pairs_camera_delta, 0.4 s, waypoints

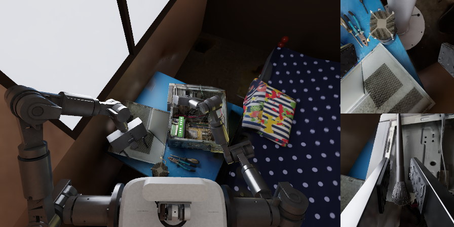R 63 -100 1288, -32 -23 92, 93 10 35, 22. L -163 189 1019, 22 69 69, -81 53 -26, 94. Camera 1339, 2 -42 -91

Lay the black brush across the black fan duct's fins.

R: position x=-10 y=-3 z=+38 rotation rx=+0.0 ry=-0.2 rz=-0.5 grip=-1 | L: position x=+0 y=+0 z=+0 rotation rx=+0.0 ry=+0.0 rz=+0.1
